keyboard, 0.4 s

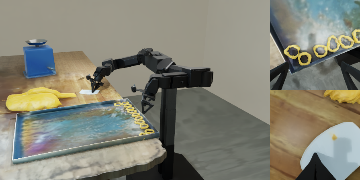R -325 711 1918, -36 87 -34, -69 -1 72, 0. L 52 597 1345, -31 95 2, 7 0 100, 99. Base. Camera 730, 0 34 94, 100 0 0

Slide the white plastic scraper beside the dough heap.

R> d30 f3 s23 q4 B 0 0 -0.1
